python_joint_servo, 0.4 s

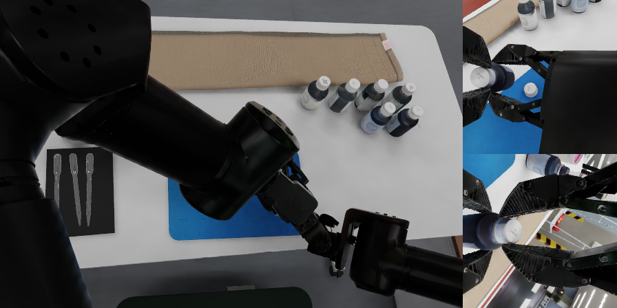R joints -27 -32 78 -89 -17 3 -39, 473 1 89, 88 41 -24, 47 -75 47, 48. L joints -105 20 -136 -118 25 43 -6, 445 11 134, 41 -29 -86, -58 65 -49, 27. Camera 147 209 855, 36 -20 -91, -8 -98 18
right.servo_j([-0.474, -0.555, 1.366, -1.548, -0.295, 0.047, -0.681])
right.gripper.move(0.048)
left.servo_j([-1.830, 0.352, -2.377, -2.066, 0.434, 0.744, -0.100])
left.gripper.move(0.027)

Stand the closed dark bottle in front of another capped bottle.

right.servo_j([-0.473, -0.557, 1.365, -1.550, -0.295, 0.048, -0.679])
right.gripper.move(0.030)
left.servo_j([-1.930, 0.264, -2.538, -2.066, 0.130, 0.617, -0.200])
left.gripper.move(0.042)
